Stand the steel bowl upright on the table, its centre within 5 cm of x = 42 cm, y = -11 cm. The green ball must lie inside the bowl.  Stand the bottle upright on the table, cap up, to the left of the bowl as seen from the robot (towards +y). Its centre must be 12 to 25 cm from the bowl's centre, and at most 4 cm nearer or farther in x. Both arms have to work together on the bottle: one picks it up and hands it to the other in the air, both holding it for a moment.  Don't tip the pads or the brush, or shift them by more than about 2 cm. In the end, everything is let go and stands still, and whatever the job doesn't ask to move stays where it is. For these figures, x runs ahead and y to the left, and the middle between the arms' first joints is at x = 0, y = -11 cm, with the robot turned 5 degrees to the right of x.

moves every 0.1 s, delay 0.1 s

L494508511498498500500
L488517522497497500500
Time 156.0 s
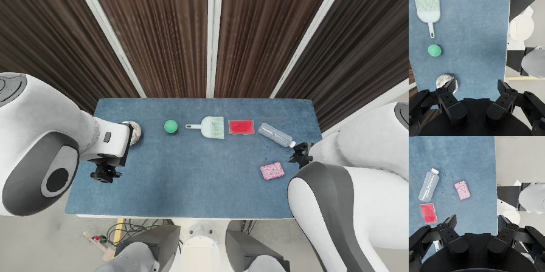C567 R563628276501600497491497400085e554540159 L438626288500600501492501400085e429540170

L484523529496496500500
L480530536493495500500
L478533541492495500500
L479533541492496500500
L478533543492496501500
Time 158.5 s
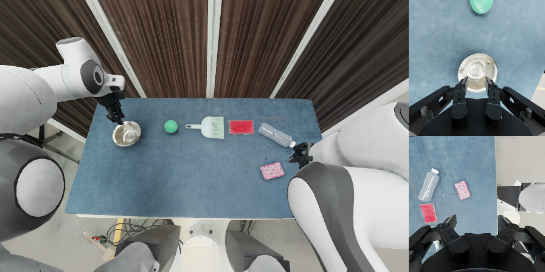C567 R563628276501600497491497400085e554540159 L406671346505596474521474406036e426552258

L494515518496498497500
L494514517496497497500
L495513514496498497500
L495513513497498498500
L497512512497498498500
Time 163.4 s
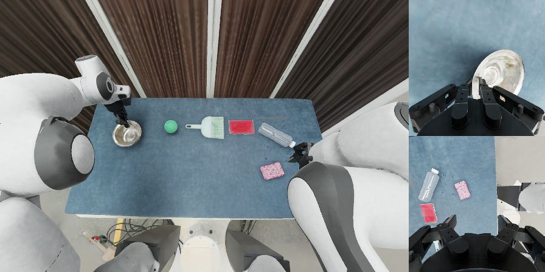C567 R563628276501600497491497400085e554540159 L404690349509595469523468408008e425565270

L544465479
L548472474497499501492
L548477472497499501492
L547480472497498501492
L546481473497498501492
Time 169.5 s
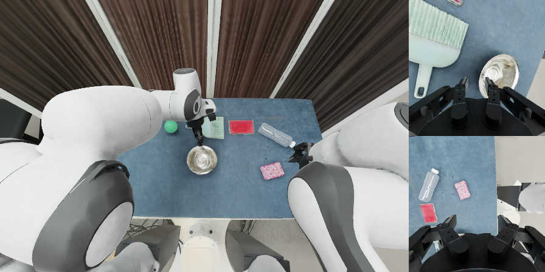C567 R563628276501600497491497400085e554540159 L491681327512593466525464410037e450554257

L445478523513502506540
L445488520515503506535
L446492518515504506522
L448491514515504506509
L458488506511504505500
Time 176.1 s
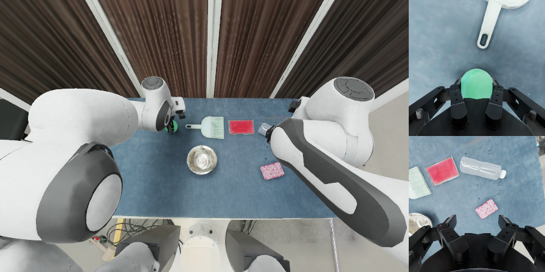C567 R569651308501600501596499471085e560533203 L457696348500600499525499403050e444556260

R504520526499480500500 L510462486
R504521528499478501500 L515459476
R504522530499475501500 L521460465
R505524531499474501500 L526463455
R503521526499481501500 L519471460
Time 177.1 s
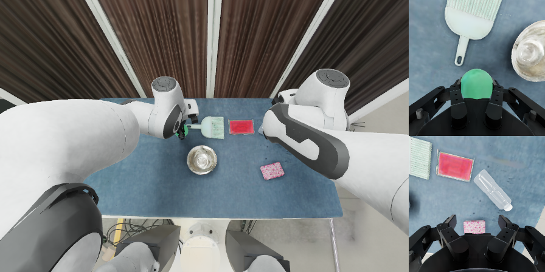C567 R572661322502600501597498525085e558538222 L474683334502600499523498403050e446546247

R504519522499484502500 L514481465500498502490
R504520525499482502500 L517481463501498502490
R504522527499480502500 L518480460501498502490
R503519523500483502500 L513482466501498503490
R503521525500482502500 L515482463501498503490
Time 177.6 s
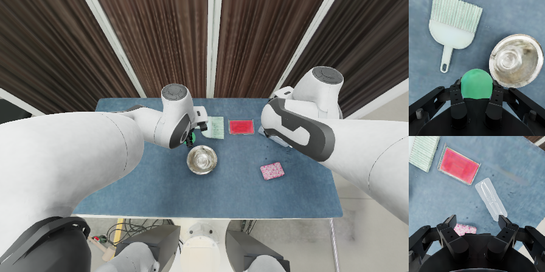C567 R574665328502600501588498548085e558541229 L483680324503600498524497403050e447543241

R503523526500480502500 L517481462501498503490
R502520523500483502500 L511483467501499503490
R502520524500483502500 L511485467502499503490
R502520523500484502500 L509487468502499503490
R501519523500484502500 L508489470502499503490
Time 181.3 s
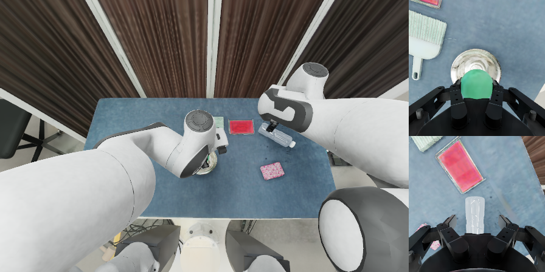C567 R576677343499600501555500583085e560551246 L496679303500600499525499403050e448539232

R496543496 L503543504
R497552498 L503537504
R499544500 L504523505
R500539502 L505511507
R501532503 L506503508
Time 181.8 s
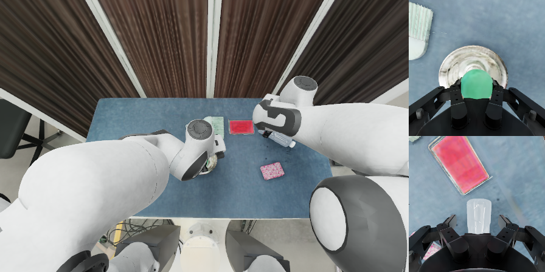C567 R575691340499600501555500584085e560555250 L495692302499600497525498403050e453543239

R500521505 L506500509502500498522
R500514506 L506500509502500498522
R500509506 L505500508502500499522
R500507506 L504501506501500499515
R500507506500500500460 L503502504
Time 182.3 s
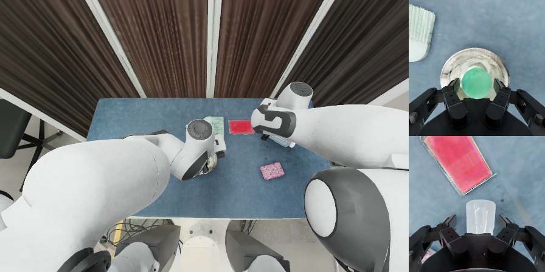C567 R575694340500600501555500584085e561557252 L496692304500600499525499403072e453543240

R500507506500500500460 L502503502
R500507506500500500460 L501488501
R500507505500500500460 L500473500
R501505503500500500460 L500460500
R500506500499500500460 L497455497500499500500
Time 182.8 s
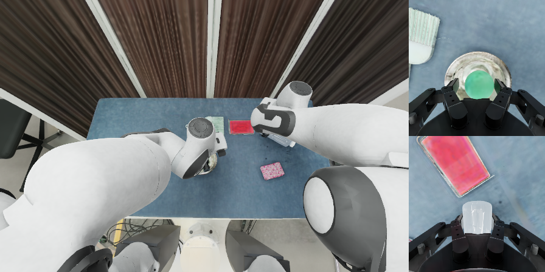C567 R575695342499600501555499584050e561558253 L497690306500600500525500403072e452543239

R500505499499500500460 L495454494500499499500
R500505498499500500460 L493457492500498498500
R500505498 L491462490500498497500
R497490497 L489467488500497496513
R494476497 L487471487499497496513
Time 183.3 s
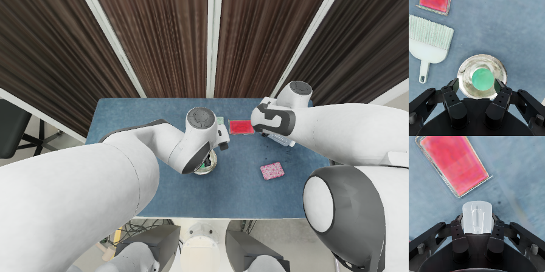C567 R575695342499600501555499584050e561558253 L498677308502600503526502404073e448539232

R492465496 L486475485499498496512
R485459493495508500490 L485473485500497494500
R479455490491516499490 L484471486501497493500
R471456487488521498490 L483468487502496491500
R466461487486522497490 L482467487503496491500
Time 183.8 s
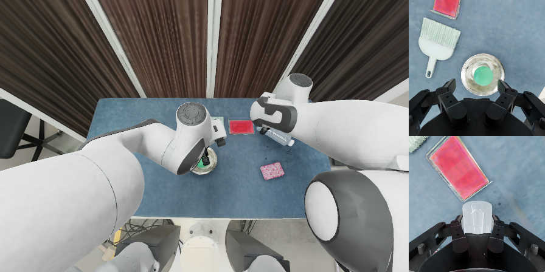C567 R569687342497600495564506577050e559557251 L496670309507600504532502405085e444536226

R465466486486523497490 L482467488504496490500
R467469486486523496490 L482467487504496490500
R469470487486524496490 L482468487504496490500
R469471488486525497490 L482468488504496490500
R468473489486525497490 L483469488505496490500
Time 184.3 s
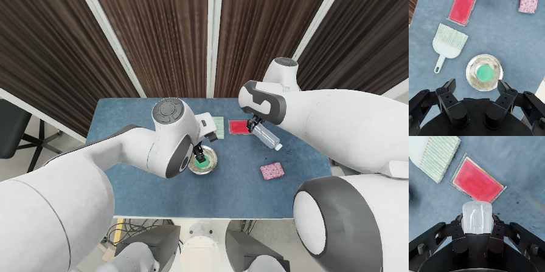C567 R554679338494597478583517553050e555556251 L492660310517598510538502408085e439534217

R468475490486525497490 L483469488505496490500
R468476491485524496490 L483470487505496491500
R467477492485524496490 L484470487505496490500
R467477492485524496490 L484470487505496490500
R466476492485524496490 L485470487505496490500
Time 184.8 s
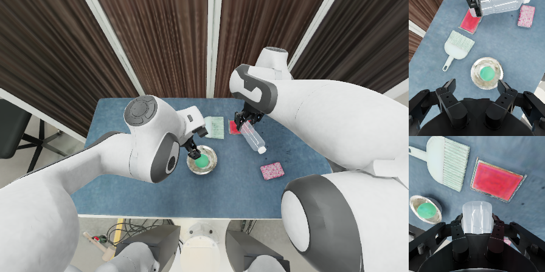C567 R540672335486592463595523522050e552558253 L488650311525595517545504411085e433533208

R466475492485524496490 L485470487505496490500
R466475492485524496490 L486470486505496490500
R466474492485524496490 L487471486505496490500
R465474491485524497490 L487472486505496490500
R465474491485524497490 L487472486505497489500
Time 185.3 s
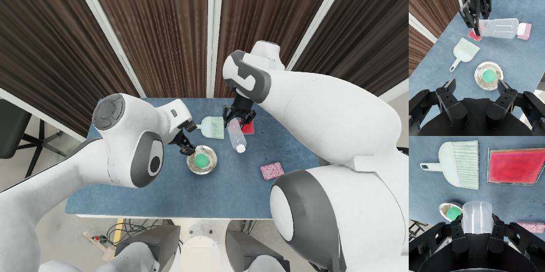C567 R526666333474584453596523488050e550561255 L484640312533592524552504414085e427533199

R465474490485524496490 L487472486505497489500
R465474490485524496490 L488472486505497489500
R464473489484524496490 L489472486505497489500
R464473488484523496490 L490473485505497489500
R464473488484523496490 L491473485505497489500
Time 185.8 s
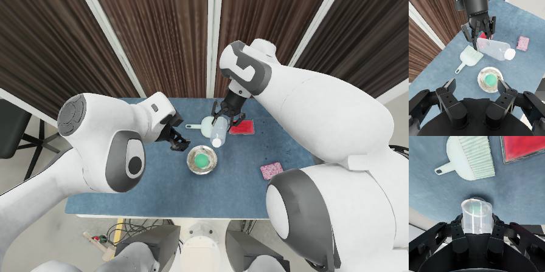C567 R511660331459576449588518455050e549562256 L480631314540586531558502418085e422534191

R467474488485522496490 L492475485505497490500
R471475488486519497490 L493477484505498491500
R476477487488516497490 L494481484505498492500
R486480487491511497490 L496487484504499493500
R489481486493509497490 L496490485503500494500
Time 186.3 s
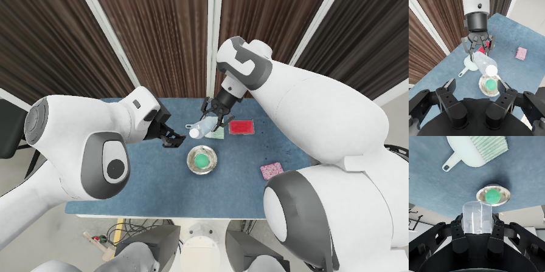C567 R500656331447569450575509434050e548562256 L477623314545582537562501422085e418536185

R490482485493508497490 L496492485503500494500
R490481484493508497490 L497492486503500495500
R490481484494508497490 L497492486503500495500
R491481484495507497490 L498492486503501495500
R492481484495507497490 L498492486503500495500
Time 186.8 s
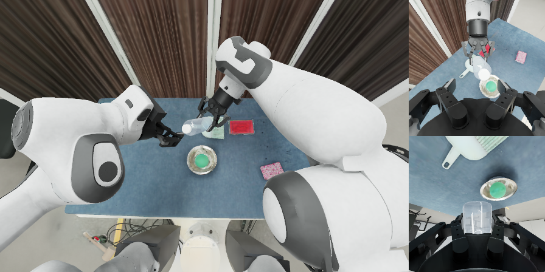C567 R496655331444566450570505428050e547562256 L476621314546580539563501423085e417537183

R492481484495507497490 L497493486503500495500
R494482485496506497490 L498494485502501495500
R496484486498504497490 L498496485502501496500
R498485487499503497490 L499497485502501496500e496507481
R499486487499503497490 L500498484502502496500
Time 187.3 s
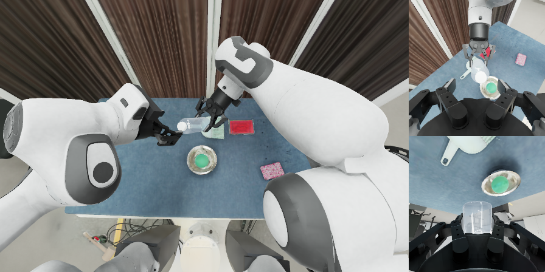C567 R494653330441564450566502425050e547561255 L475619315547578540565500424085e416538182

R500486487499502497490 L500499484502502497500
R500486487499502497490 L499499484502502498500
R500487488499502497490 L499498486
R501490491 L499496490
R503494494 L499496494
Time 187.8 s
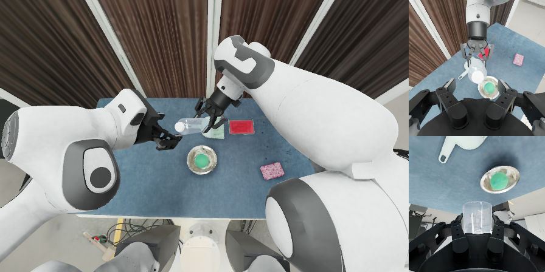C567 R493650327441564451564500423050e547558252 L475619311550577541564500423085e415539179

R504499498 L500497498
R504502500
R502504502 L502501502
R500504502 L502502502
R499503503 L501501503
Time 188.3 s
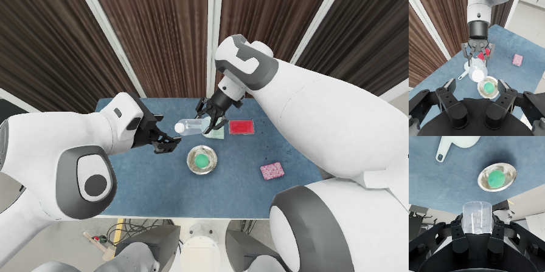C567 R494649326441565451563499423050e547556250 L475618310550576541563500423085e415540176

R499502503 L501501503
R499502503 L501501503
R500502503 L501501504
R500502503 L501501504
R500502503 L501501504
R500501503 L501501504
R500501503 L501501504
L500500503
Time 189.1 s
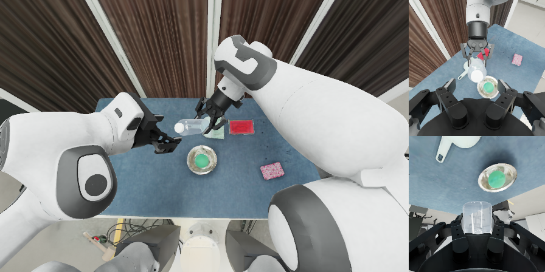C567 R494650327442565451563499423050e547557251 L475618310550576541563500423085e415540177

L500500503
hold
R501499498
R501499498
R501499498
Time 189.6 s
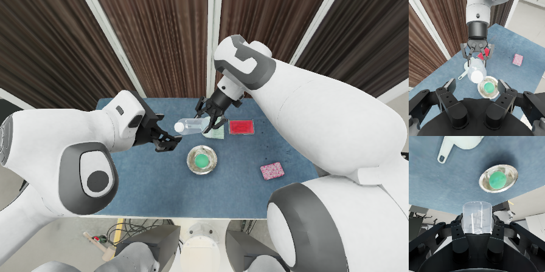C567 R493650327442565452564499423050e547557251 L475618311550577541563500423085e415539178

R501499498
R501499498
R501499498
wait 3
L508510505
L515519510
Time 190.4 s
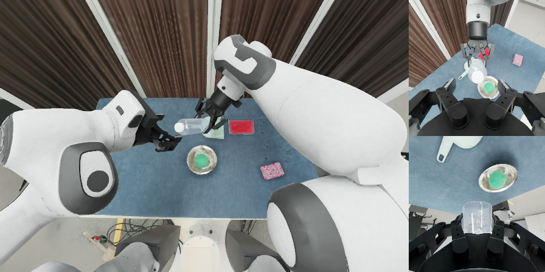C567 R493650327442565451564499423050e547557251 L476618311550576541563500423085e416538179

L520526514
L517524514
L515523514
L512518515
L510515515
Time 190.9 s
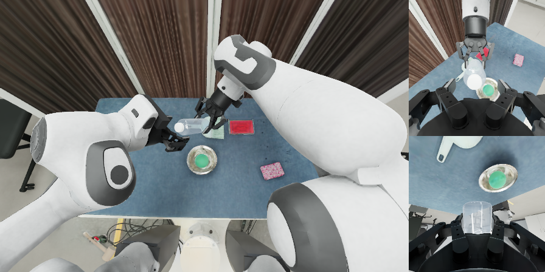C567 R493650327442565451564499423050e547557251 L481626314550577540563499422085e417536187

L510513513
L509511512
L508509510
L507508510
L506508509
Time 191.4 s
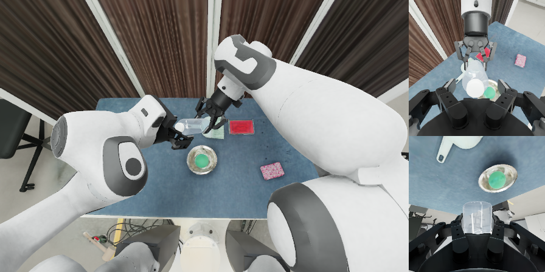C567 R494650327442565451564499423050e547557251 L484630316551577540563499422085e419534194

L506508509
L505507508
L504505507
L503503506
L502501505
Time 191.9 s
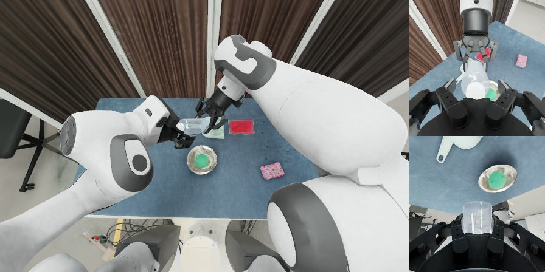C567 R494650327442565451564499423050e547557251 L485632317551577539563499422085e420534197

L502500505
L502501504
L502501503
L501501501
hold
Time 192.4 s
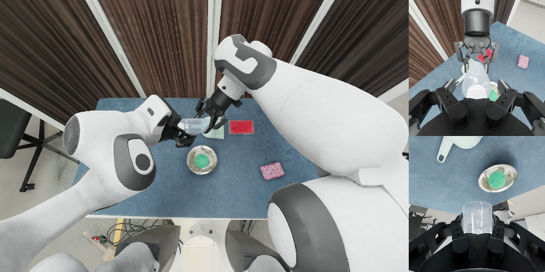C567 R494650327442565451564499423050e547557251 L485632319550576541563500423085e420534199

hold
hold
hold
L499499500500500500460
L499499500500500500460
L499500500500500500460
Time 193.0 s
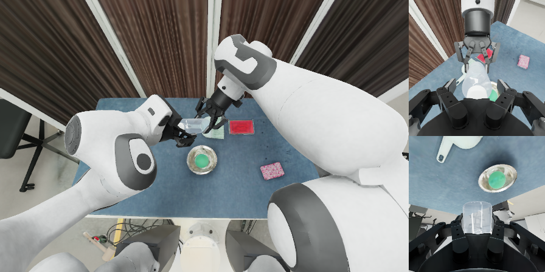C567 R494650327442565451564499423050e547557251 L485632319550576541563500423067e420534199

L499500499499500500460
L499500500500500500460
L499500500500500500460
L499500500500500500460
L499500500500500500460
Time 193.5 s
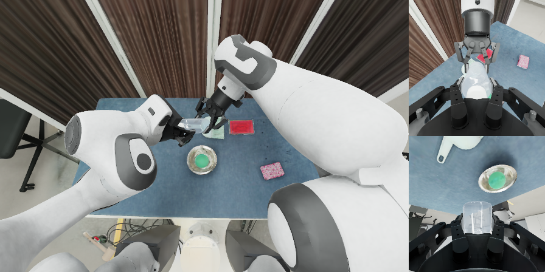C567 R494650327442565451564499423050e547557251 L486632319550576541563500423050e420534199

hold
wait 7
R499499499500500501535
R499499500500500501535
R499499500500500501535
R500500501500500500527
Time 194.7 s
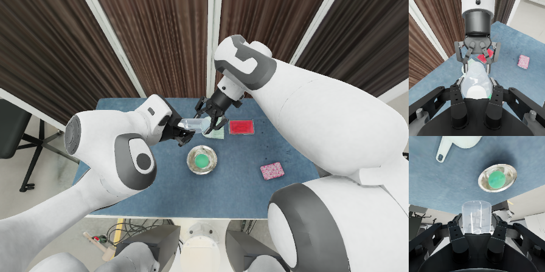C567 R493650326442564450565499424071e547557251 L485632319550576541564500423050e420534199

R511492511501501500514 L502500498
R521483519 L503500498
R524479523 L503500498
R525481523 L491509493495500505490
R523487520 L479518488491500510490
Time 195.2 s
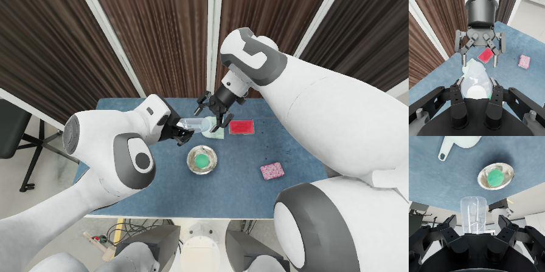C567 R498643329440564451564501423085e549556251 L485633319550577540563500422050e421534198

R516495515 L476519488490500511490
R515499513 L468524487488498514490
R515499513500499497500 L466528485487498515490
R514500513 L472525486489498514490
R517501513 L470527486488498515490
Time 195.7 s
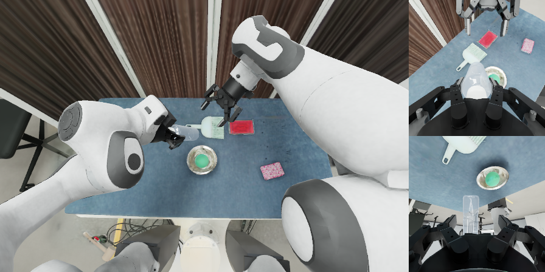C567 R503640331440564452564501423085e552556251 L475639315539587530562499422050e424533196

R519502513 L468529485487498516490
R517504512 L473525487489498514490
R519505511 L470525488488498515490
R521506510 L468526489488498516490
R518507510 L473522492489498514490
